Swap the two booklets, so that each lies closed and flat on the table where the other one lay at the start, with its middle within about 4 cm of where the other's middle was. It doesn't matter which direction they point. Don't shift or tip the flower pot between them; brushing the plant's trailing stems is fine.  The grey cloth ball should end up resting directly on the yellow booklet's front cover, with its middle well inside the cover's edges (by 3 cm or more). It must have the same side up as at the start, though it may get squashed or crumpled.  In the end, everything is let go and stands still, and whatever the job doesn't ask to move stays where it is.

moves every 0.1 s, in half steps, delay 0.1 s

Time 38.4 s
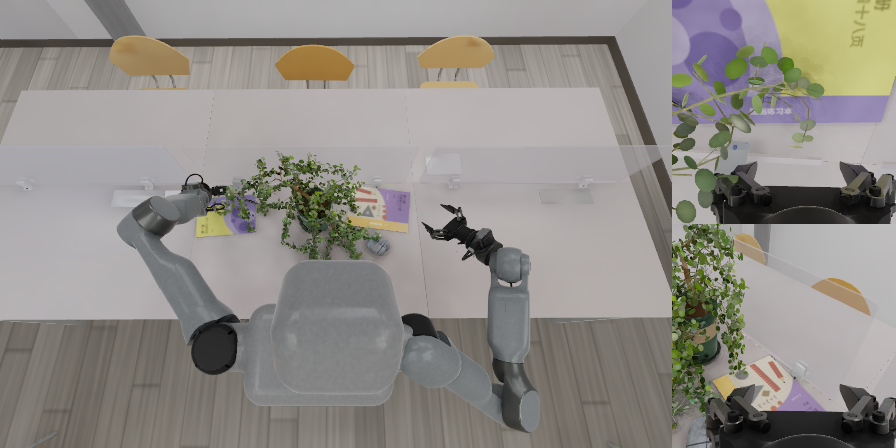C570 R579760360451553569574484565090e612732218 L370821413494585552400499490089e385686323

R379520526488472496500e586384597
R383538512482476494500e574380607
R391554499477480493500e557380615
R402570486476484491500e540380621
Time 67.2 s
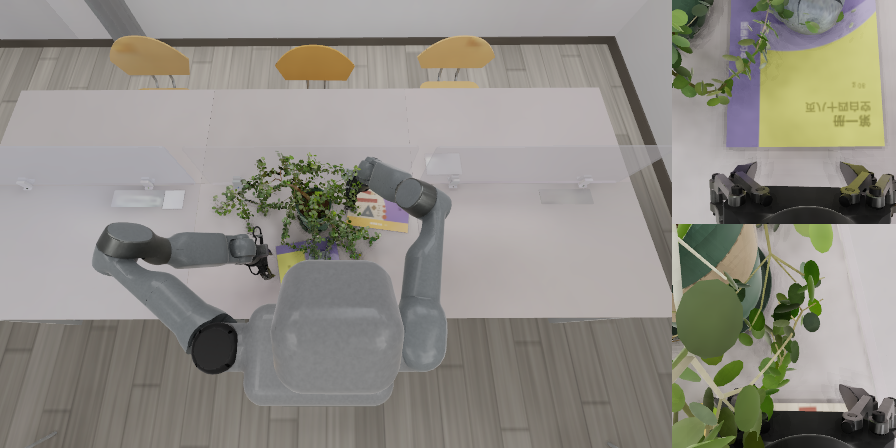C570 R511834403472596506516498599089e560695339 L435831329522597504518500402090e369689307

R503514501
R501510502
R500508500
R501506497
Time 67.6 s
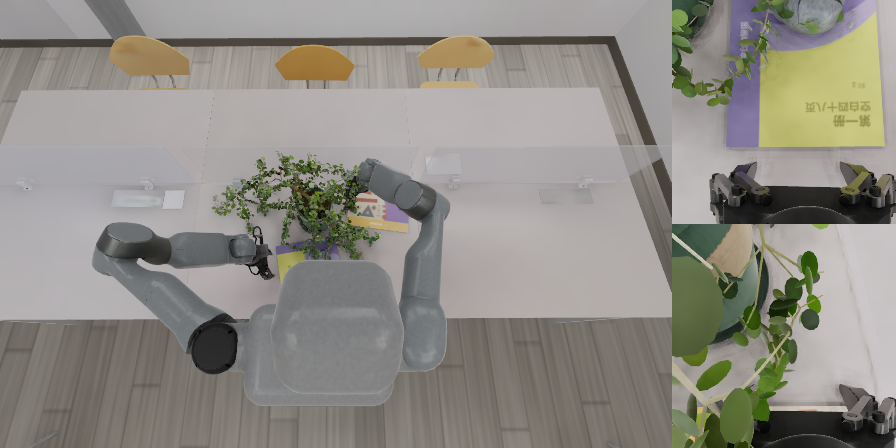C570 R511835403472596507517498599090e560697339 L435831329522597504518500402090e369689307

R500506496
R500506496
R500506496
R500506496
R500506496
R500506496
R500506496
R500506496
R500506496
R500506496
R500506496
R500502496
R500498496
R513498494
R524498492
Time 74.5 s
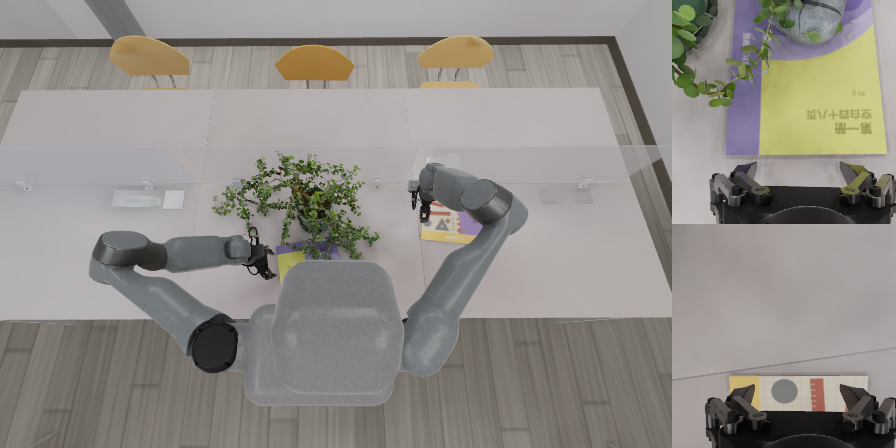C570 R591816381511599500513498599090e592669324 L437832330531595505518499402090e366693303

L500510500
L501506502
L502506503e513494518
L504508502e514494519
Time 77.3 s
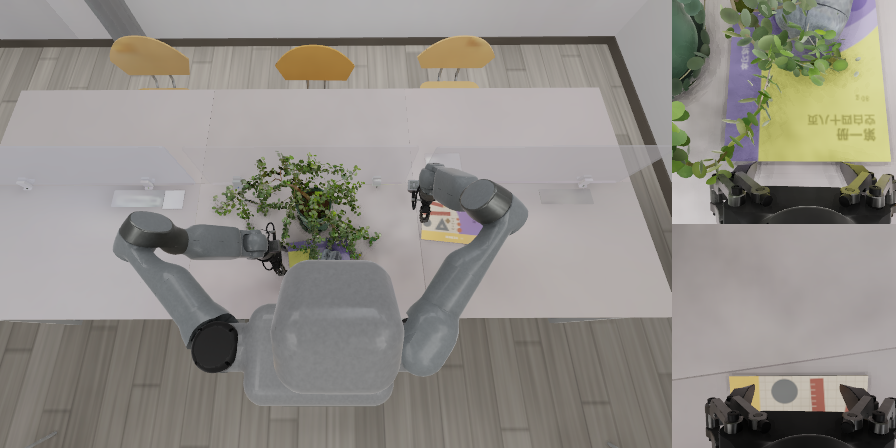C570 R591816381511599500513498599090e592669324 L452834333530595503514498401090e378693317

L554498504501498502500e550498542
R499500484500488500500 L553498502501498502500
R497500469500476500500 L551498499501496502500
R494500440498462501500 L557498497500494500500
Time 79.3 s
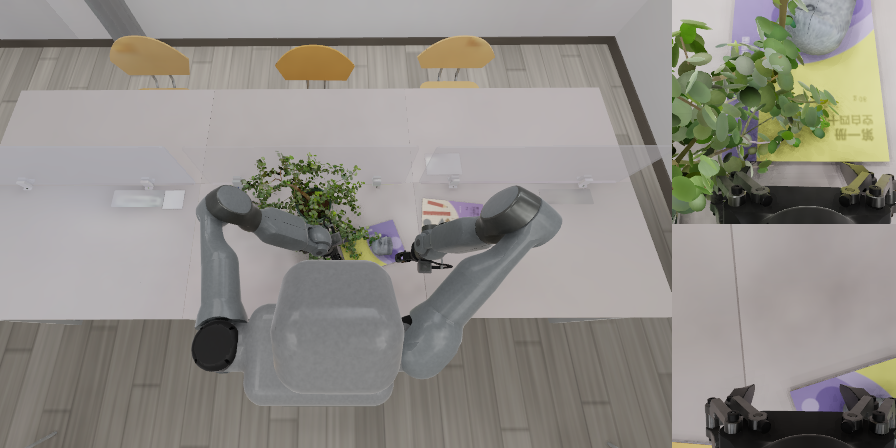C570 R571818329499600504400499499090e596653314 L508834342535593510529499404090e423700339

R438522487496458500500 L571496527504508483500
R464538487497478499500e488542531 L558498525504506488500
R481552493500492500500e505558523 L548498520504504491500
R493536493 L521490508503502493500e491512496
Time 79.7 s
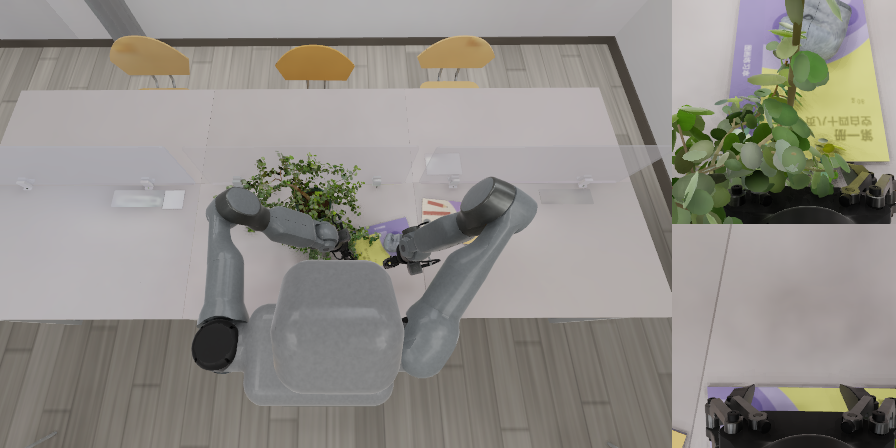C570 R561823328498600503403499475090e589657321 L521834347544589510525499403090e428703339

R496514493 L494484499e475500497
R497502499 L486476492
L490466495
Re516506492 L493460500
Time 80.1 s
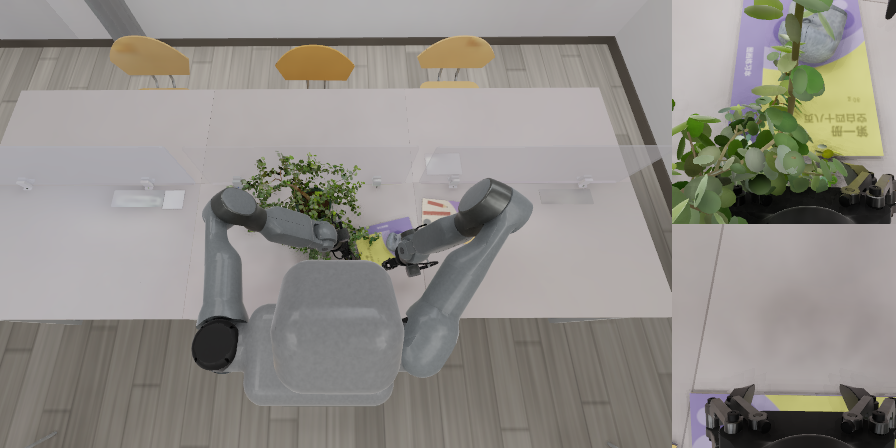C570 R561826327498600502403499475090e590662323 L520831347546588511525499403090e425702339

Re518508491 L494462499
R496502498 L501476497
L502490499
hold
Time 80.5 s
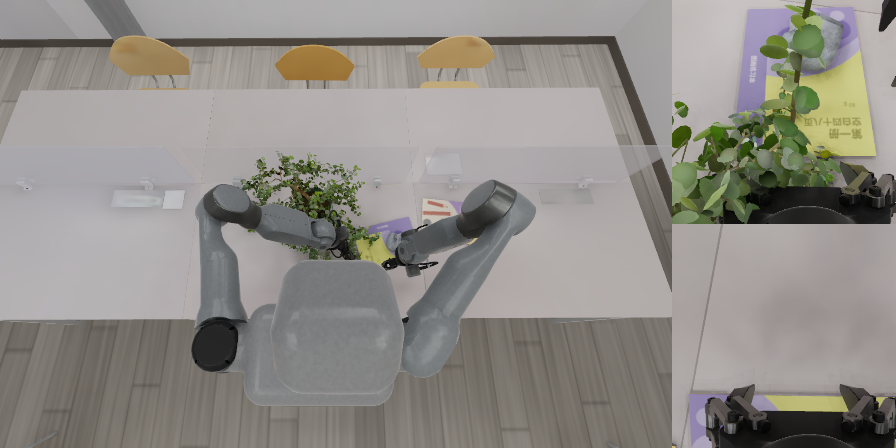C570 R561826327498600502403499475090e591662322 L519826347546588511525499403090e422698339

hold
hold
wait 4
R500516504500502500500 L476494489499504503500
R501532509 L452490480497506507500
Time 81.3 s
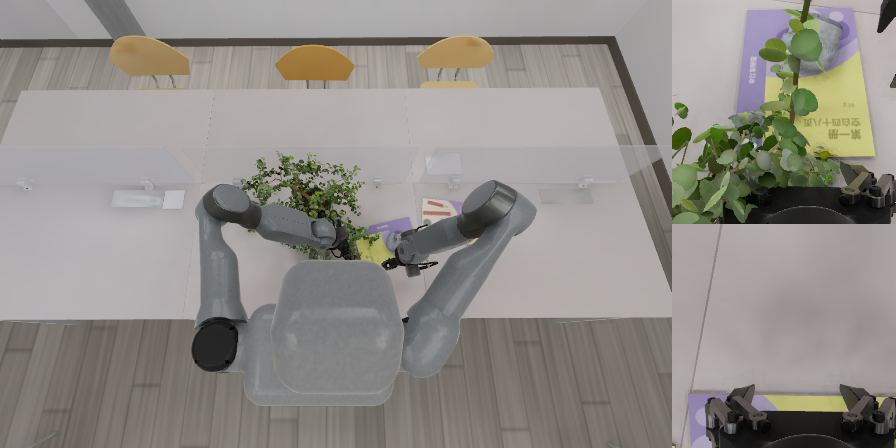C570 R561827327498600502403499476090e592663322 L519825346546588511524500403090e421697339

R503534508 L419484468497510511500
R500528504 L400480456498514515500
R499522503 L386478449497514518500
R499518503 L383476448496514517500
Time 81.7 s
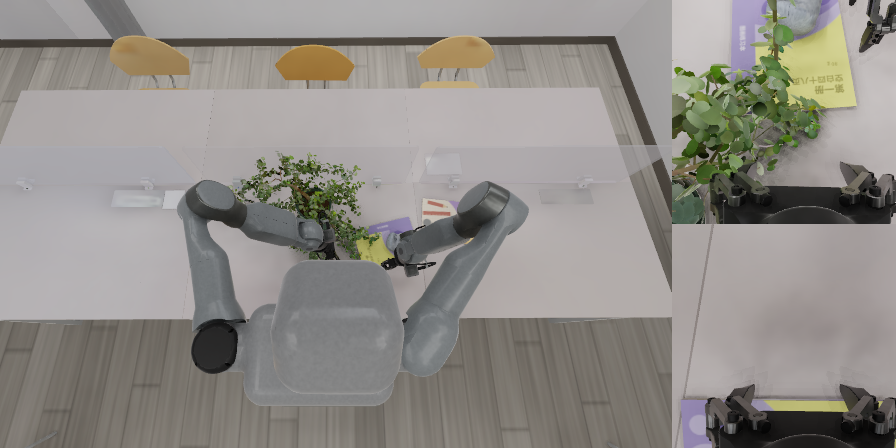C570 R561833328498600502403499477090e591668324 L502821340538592507516500401090e413688337

R496510512 L379478453496516517500
R493504523 L377480457497516518500
R492500533501502502500 L376482464497514518500
R490500537 L374486468499514517500e481428477
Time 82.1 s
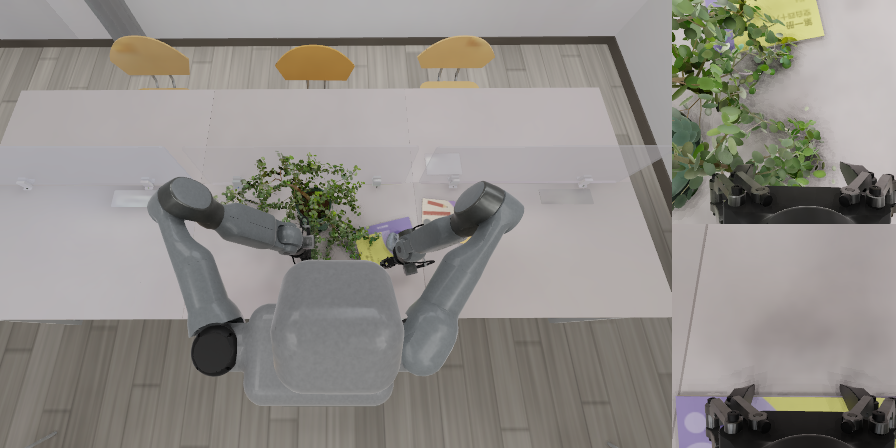C570 R560835331498600502403498477090e590670325 L477817332527596501505500400090e404675333

R487500548504500500500 L371490474500514519500e488432477
R485500559506500501500 L369492478500514519500
R484498564506502501500 L370494484501514516500
R483498567506504501500 L368494485499514517500
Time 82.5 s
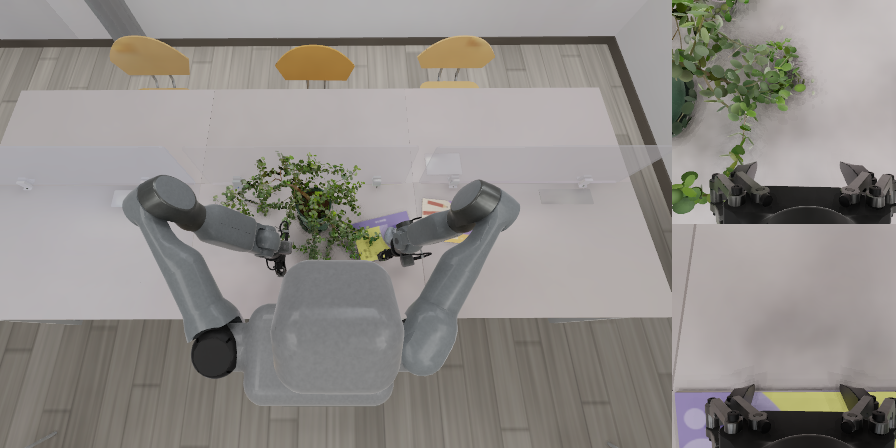C570 R558835340497600504403498478090e588671327 L451814328515599500494501400090e400663327

R478500568506506501500 L376494485499512517500
R478500570506508501500e471504518 L386496486501510516500
R478500570504508500500e467506518 L414496487500508512500
R479498572506508499500 L437498490500506507500
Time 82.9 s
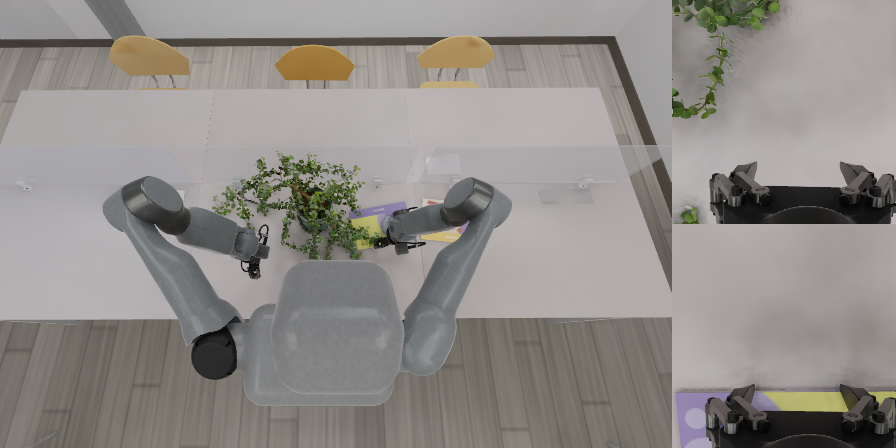C570 R554835352497600507401498483090e585672329 L427813325503600499484500401090e396656323

R478498570506510501500 L469498496
R478500568504510500500 L490500495
R483500560504510500500
R483500548503508501500
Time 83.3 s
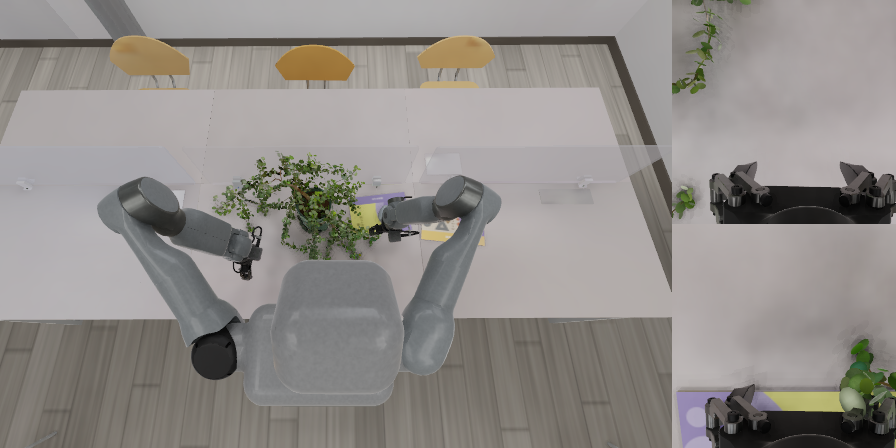C570 R551834365497599510400498491090e581674332 L421813325500600499482499402090e396654322

R493492516
R499482494
R499466487510500501500
R502452492517500501500
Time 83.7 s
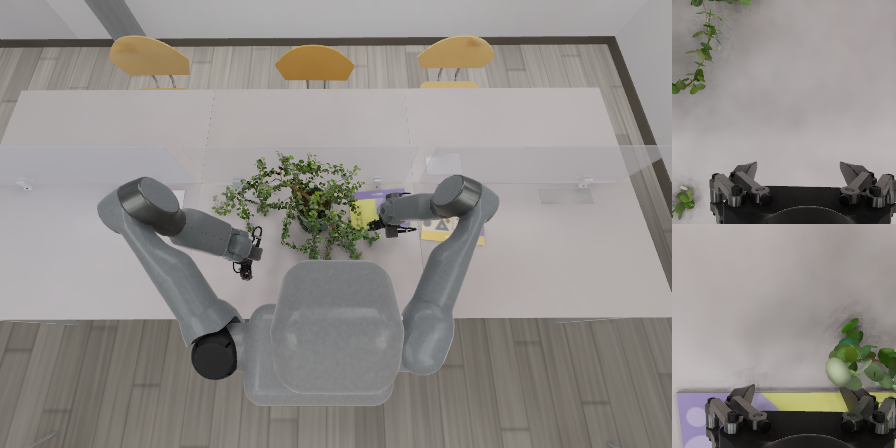C570 R549832369498599513400498493090e580672331 L421813324501600499482499402090e396654322

R500438488523500502500e522444475
R502428492527500502500e523440469
R500438486522498501500
R500452488515500502500
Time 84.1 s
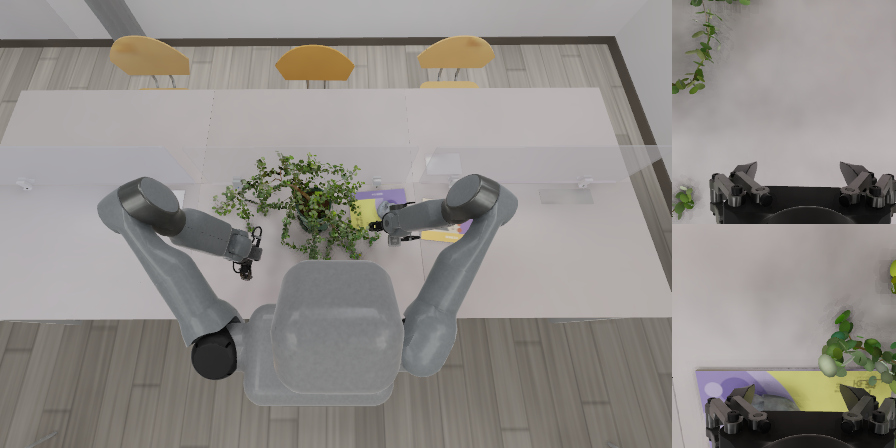C570 R549820368497595530400499493090e584663327 L421813324501600499482499402090e396654322

R500474493508500502500
R502492496
hold
hold
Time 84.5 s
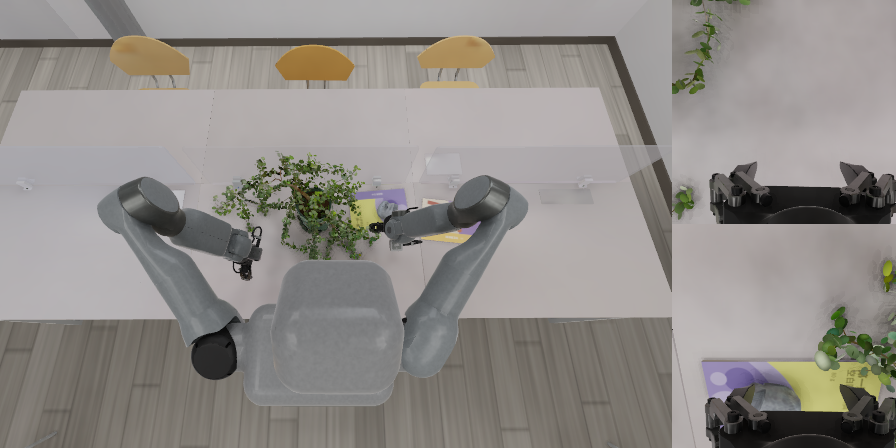C570 R549816367496594535400498492090e587660324 L421813324501600499482499402090e396654322

hold
R525498499502502499500
R549498500
R584500499503506501500
R608500503506508501500
R629500502507510500500
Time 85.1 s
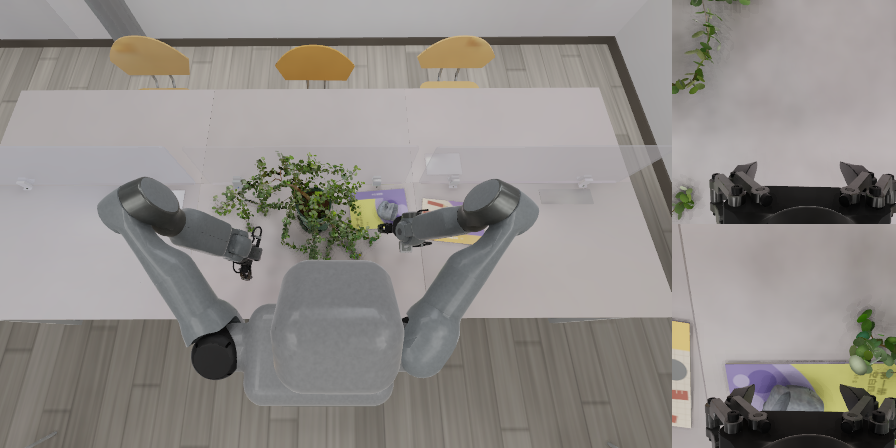C570 R560816366496593536400498493090e592659320 L421813324501600499482499402090e396654322

R634500504506510499500
R637500504506510499500
R635500505509508499500
R636502514509510499500
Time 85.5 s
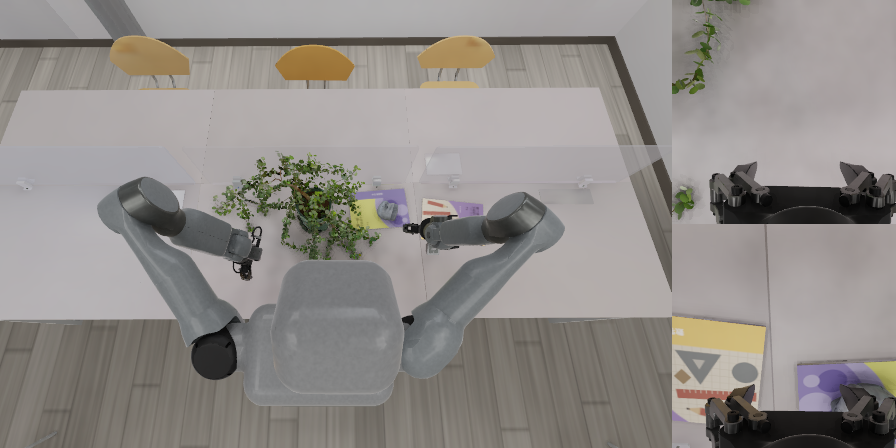C570 R585816367497591541400498498090e603659311 L421813324501600499482499402090e396654322

R634504523506510499500e560524444
R630504542506510499500e555536449
R625504557510512501500
R614508573509510499500
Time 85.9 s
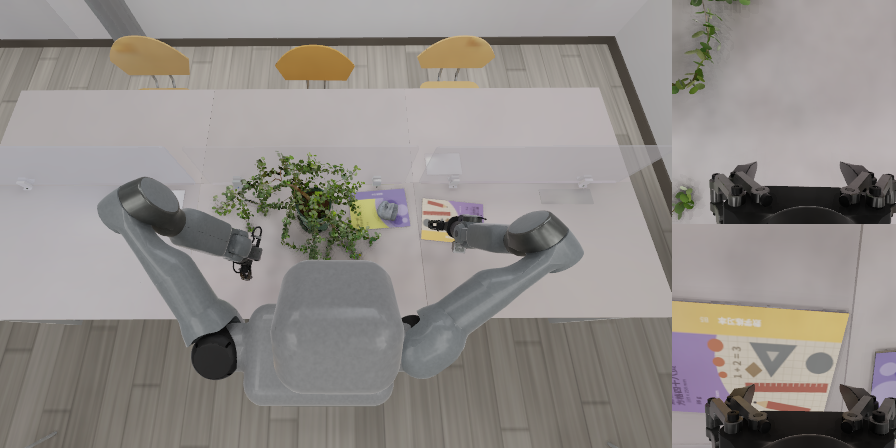C570 R611817373500589545400498503090e612664302 L421813324501600499482499402090e396654322

R607512577508508497500
R597512588508506497500e508562514
R597516588505508497500e499568522
R587518583506508499500
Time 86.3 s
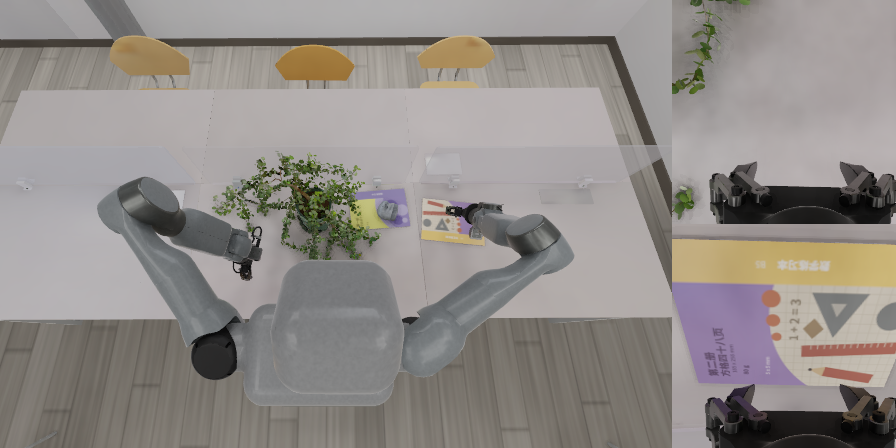C570 R631819389502587549400498509090e614674304 L421813324501600499482499402090e396654322

R575522571506506499500
R543538542
R519550519
R502536503
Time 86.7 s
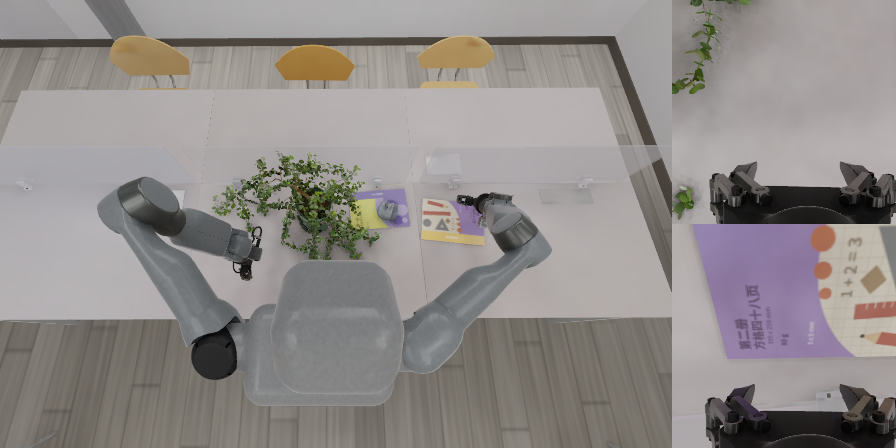C570 R643824401505585552401498513090e612686310 L421813324501600499482499402090e396654322

R499514503
R499500506
R497498507
R499498506
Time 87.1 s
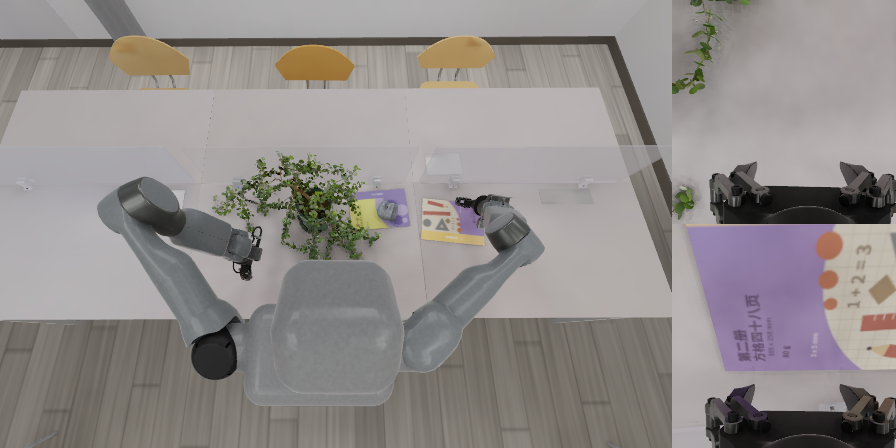C570 R643827400505585552401498512090e610690311 L421813324501600499482499402090e396654322

R498498504
hold
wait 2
R500514512
R504530521
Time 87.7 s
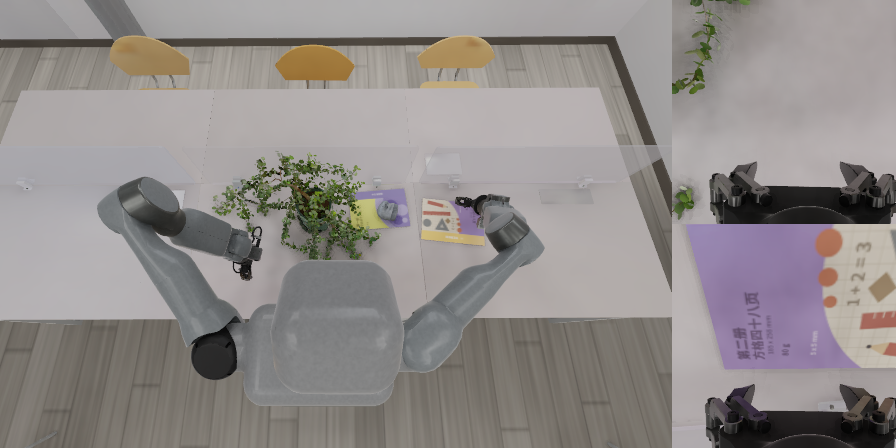C570 R643827401505585552401498512090e610691311 L421813324501600499482499402090e396654322

R503534517
R503530508499498498500
R501522502
R502518496
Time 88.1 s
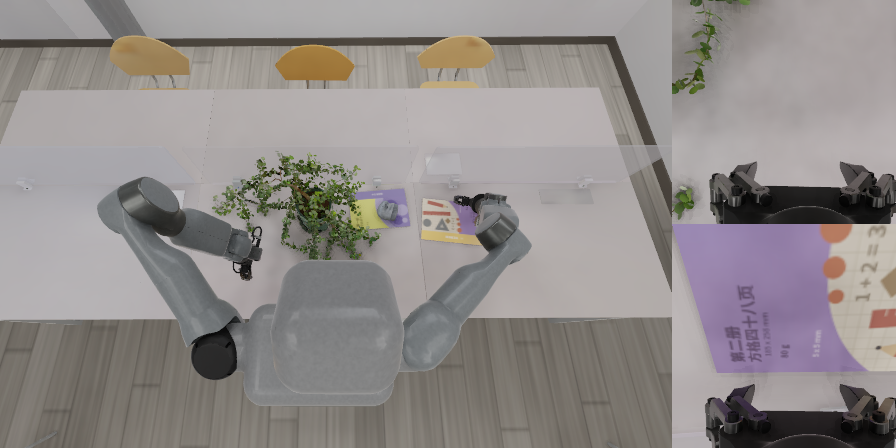C570 R644833405504585552401498512090e607697314 L421813324501600499482499402090e396654322

R500510486
R499504475
R502502458497506499500
R510502451496514500500
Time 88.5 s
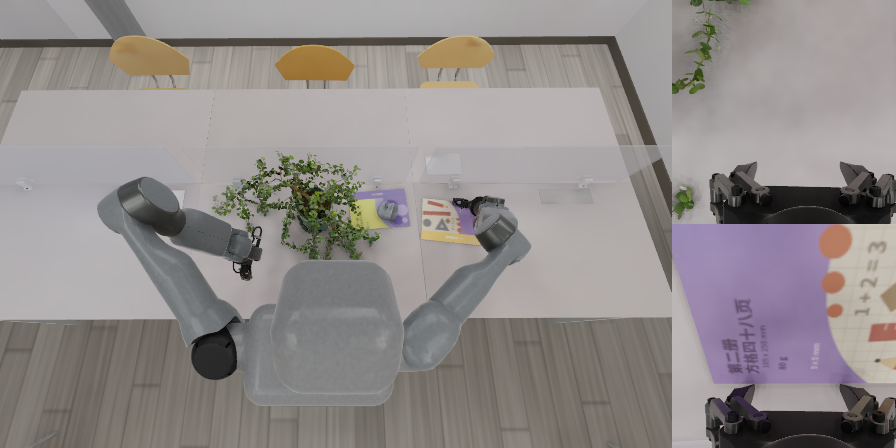C570 R643834401506585552401499513090e609696313 L421813324501600499482499402090e396654322

R509502438492520503500
R508502426490524504500
R505500417489526505500
R500500413489528505500
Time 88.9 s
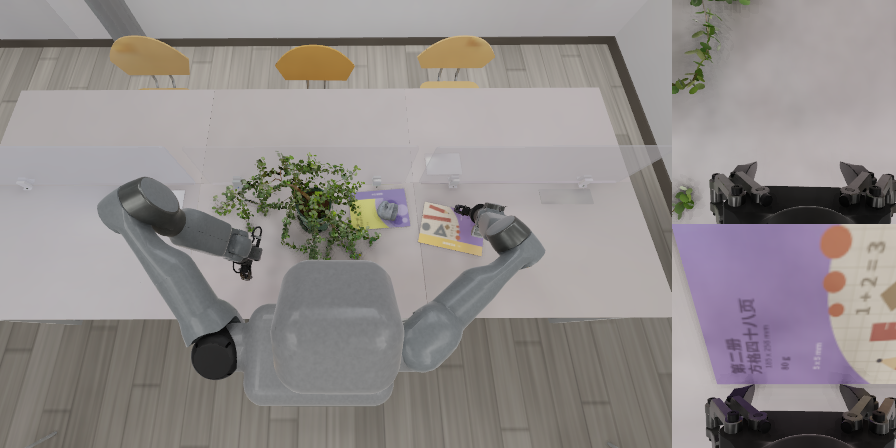C570 R645834390512588547404499526090e612691309 L421813324501600499482499402090e396654322

R495500412490528506500
R489502415488528507500e516466476
R487502414488528507500e511468479
R482500417488526507500
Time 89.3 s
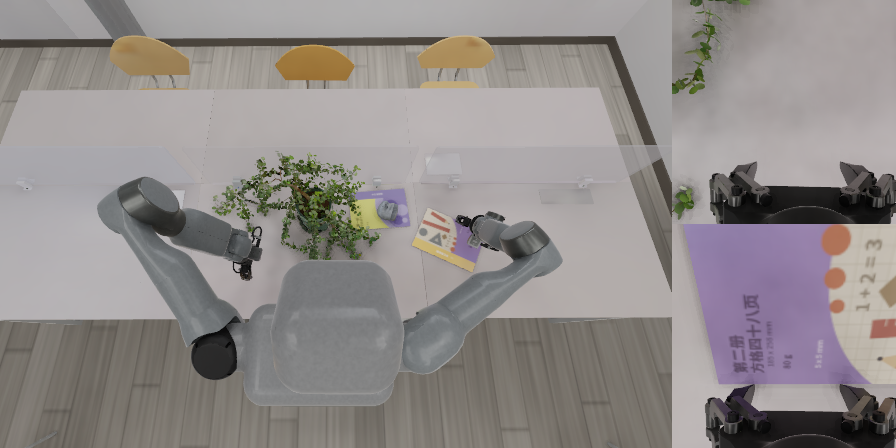C570 R645834374517591537411498546090e616684303 L421813324501600499482499402090e396654322

R477500418487526510500
R475502419487526510500
R470502422487526510500
R465502421489528512500
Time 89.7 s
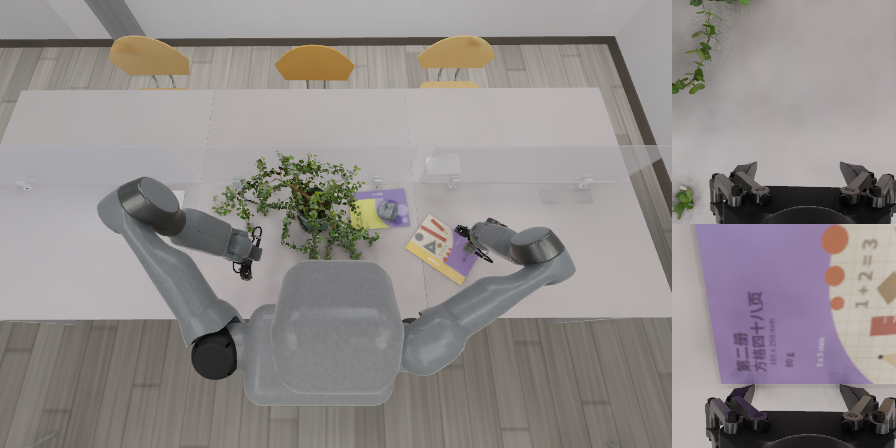C570 R641834358518595525422499562090e619679297 L421813324501600499482499402090e396654322

R464500426490526511500
R463500429492526510500
R461500437494524509500
R460502443494522509500
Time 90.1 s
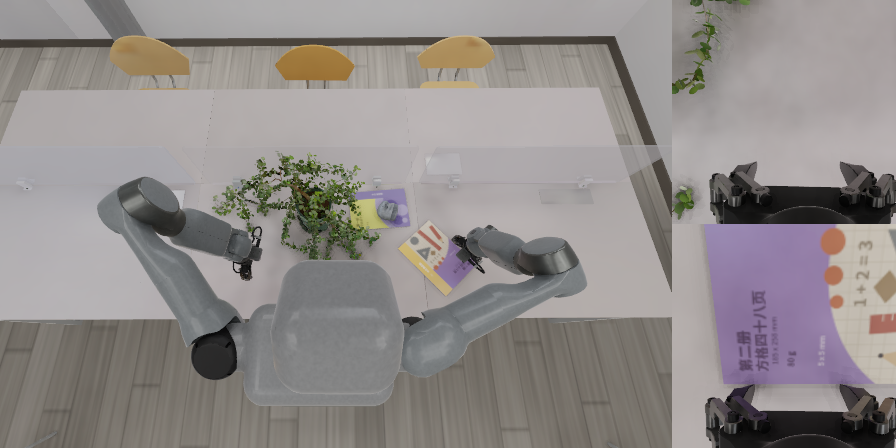C570 R633834342516598514437499578090e623677290 L421813324501600499482499402090e396654322

R460502447495520508500
R462502451497518507500e522510449
R462502453497518507500e521514447
R460502459498518508500
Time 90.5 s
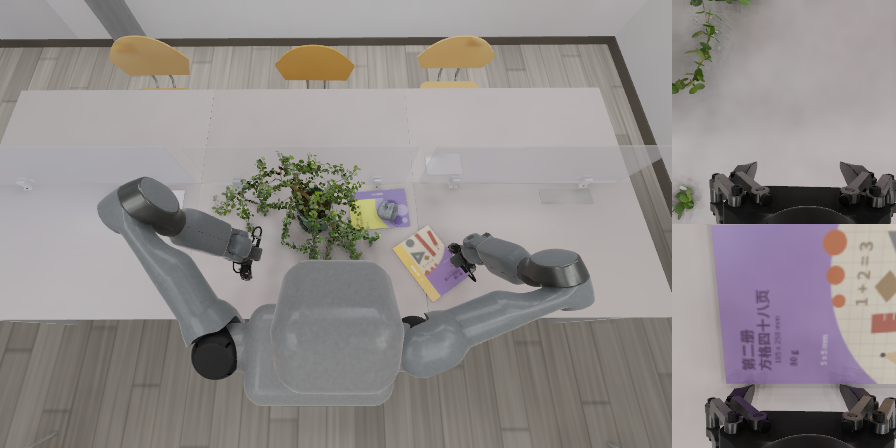C570 R628834333514599510447499585090e626678283 L421813324501600499482499402090e396654322

R459500464500516507500
R461500463499516506500
R461502463497516507500
R463502467498514504500e512520462
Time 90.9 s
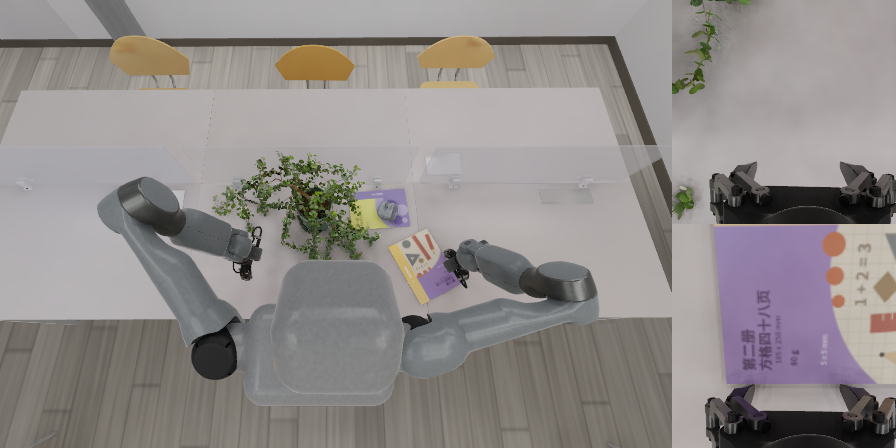C570 R621834326511599508457498590090e628680276 L421813324501600499482499402090e396654322

R464502468498514504500e512522459
R457502473499514506500
R461500475500514504500
R460500473500512504500
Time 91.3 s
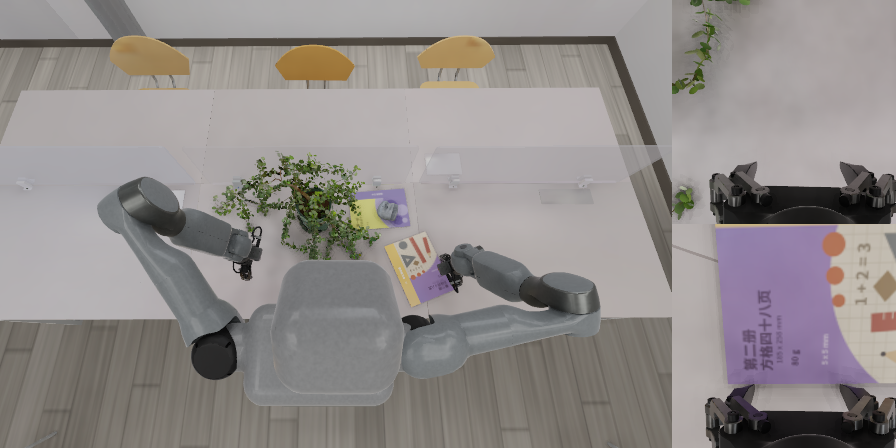C570 R614834321511599505467498594090e630682271 L421813324501600499482499402090e396654322

R459502471499514506500
R458502474499514506500
R459502476498512504500
R458502474498512504500
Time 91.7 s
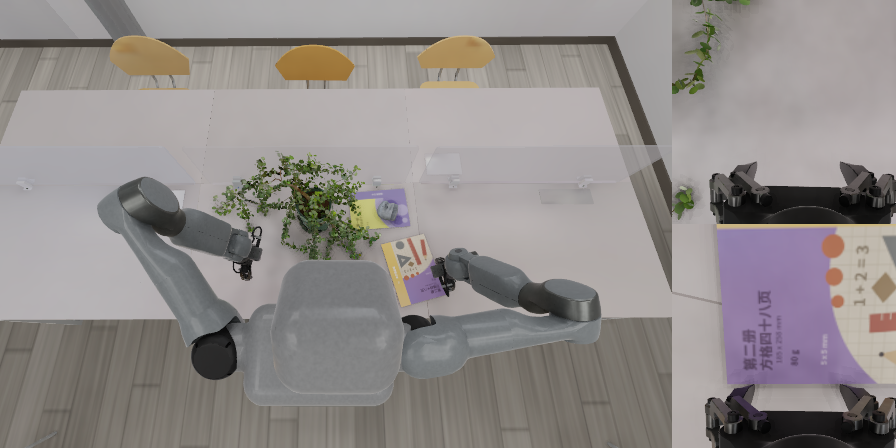C570 R608834317509599504477498597090e631684268 L421813324501600499482499402090e396654322

R458502474499510506500e502512487
R459502476500512504500e503512489
R459502476499514503500
R456502478498510504500
